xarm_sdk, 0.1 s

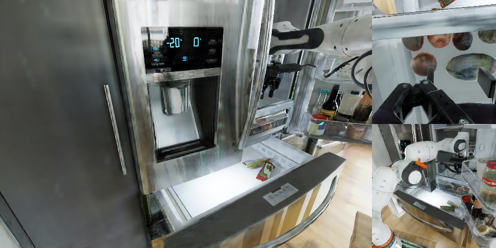R 636 -403 456, 2 0 -100, 36 93 0, 61. Camera 268 547 747, 65 -63 -43, -70 -71 -2
arm.set_servo_cartesian([635.8, -402.8, 456.1, 179.7, 1.4, 159.0])
arm.set_gripper_position(588)

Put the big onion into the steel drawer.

arm.set_servo_cartesian([630.9, -407.9, 414.1, 180.2, -2.0, 161.4])
arm.set_gripper_position(581)
